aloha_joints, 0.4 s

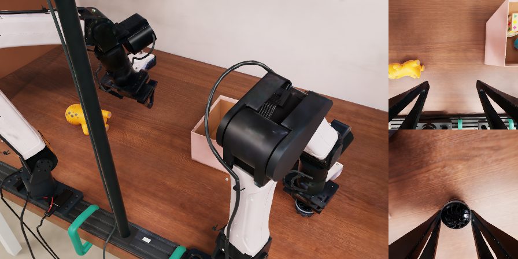R joints -17 88 40 -28 0 -2, 264 -328 29, 24 -6 -97, -27 -96 0, 50. L joints -29 75 63 -59 -10 -27, 260 140 173, 35 0 -94, 0 -100 0, 85. Camera -318 -332 717, 66 35 -66, 46 -89 0
[-0.500, 1.313, 1.092, -1.031, -0.177, -0.463, 0.85, -0.304, 1.539, 0.691, -0.494, -0.006, -0.032, 0.50]

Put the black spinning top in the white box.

[-0.500, 1.313, 1.092, -1.031, -0.177, -0.463, 0.85, -0.287, 1.447, 0.894, -0.797, -0.015, -0.057, 0.09]
